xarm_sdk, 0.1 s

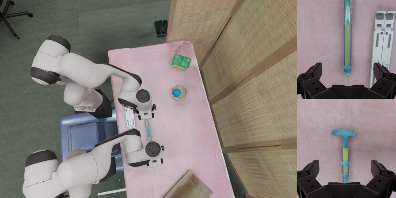R 394 -179 173, 0 0 -100, -100 -6 0, 85. L 381 72 175, 0 -1 -100, -100 -5 0, 85. Camera 377 -199 1359, 3 29 -96, 99 -13 -1
right.set_servo_cartesian([394.1, -179.2, 172.8, 180.0, 0.1, -86.8])
right.set_gripper_position(850)
left.set_servo_cartesian([380.9, 72.5, 174.6, -179.9, -0.6, -87.1])
left.set_gripper_position(847)

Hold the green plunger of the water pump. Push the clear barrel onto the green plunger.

finish()
